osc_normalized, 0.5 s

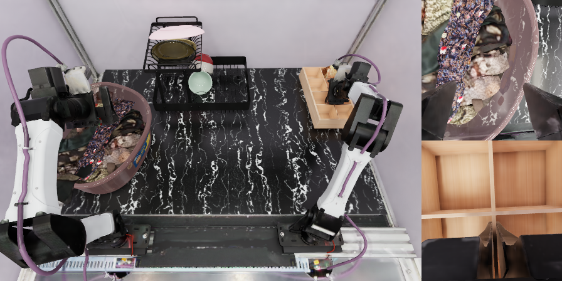R 536 -492 37, 66 2 -75, 0 -100 -2, 4. L 295 331 259, 66 -11 -74, 1 -99 15, 87. Camera -138 0 855, 51 1 -86, -1 -100 -1

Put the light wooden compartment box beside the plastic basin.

[-0.005, 0.006, -0.004, 0.003, 0.019, 0.005, 1.00, 0.000, 0.000, 0.000, 0.000, 0.000, 0.000, -1.00]
